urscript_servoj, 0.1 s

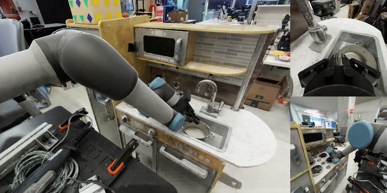R joints -190 -8 58 -172 -128 44, 845 -170 65, 31 -68 -66, -91 -41 0, 19. Camera 260 -327 581, 64 54 -55, 63 -77 -3
servoj([-3.3187, -0.1333, 1.0053, -3.0104, -2.2424, 0.7712])
rq_move(199)

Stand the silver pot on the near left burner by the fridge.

servoj([-3.3201, -0.1223, 0.9922, -3.0115, -2.2391, 0.7695])
